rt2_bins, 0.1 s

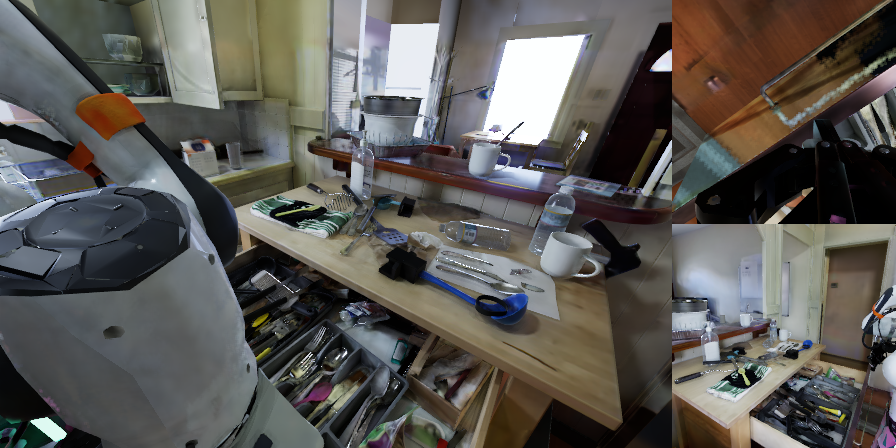R 199 -375 19, 9 4 -100, 44 89 7, 0. Camera 177 -527 415, 60 66 -45, 75 -66 3

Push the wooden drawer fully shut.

0 119 128 120 128 128 132 255
